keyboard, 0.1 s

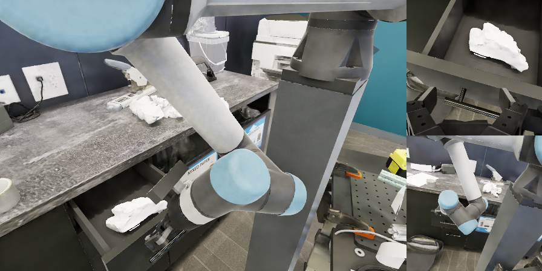R -94 438 326, -54 79 29, 46 -2 89, 75. Camera 422, 0 52 85, 100 0 0

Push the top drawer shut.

> d5 f13 w5 i1 e3 j2 x1
